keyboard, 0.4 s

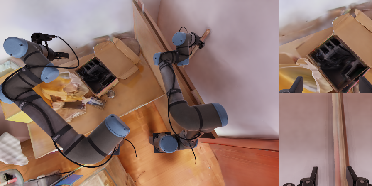R 473 789 660, 74 54 40, -48 -1 88, 47. L -467 700 452, -2 89 46, 100 1 4, 87. Camera 1995, 2 95 31, 100 -2 0

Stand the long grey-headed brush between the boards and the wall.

R> a32 r23 s18 z9
